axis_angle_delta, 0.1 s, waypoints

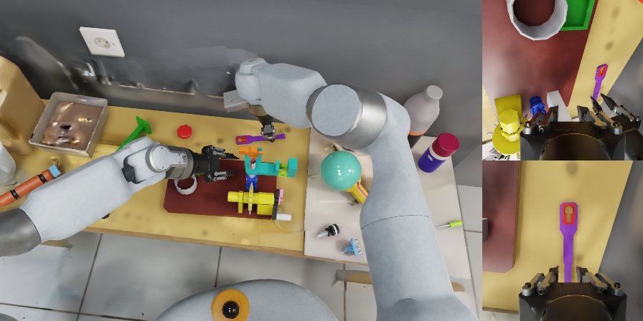R 637 -225 19, 3 -22 -98, 99 -15 7, 30. L 535 -95 82, 17 -70 -69, 92 -14 37, 32. Camera 84 -4 991, 45 -10 -89, -23 -97 0

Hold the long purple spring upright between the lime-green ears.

right position: 0.1 -0.3 -0.5; rotation: -0.55 -0.83 -0.09 0.2; gripper: 2.9
left position: -0.1 0.0 -0.1; rotation: 0.71 -0.15 -0.68 0.3; gripper: 3.3
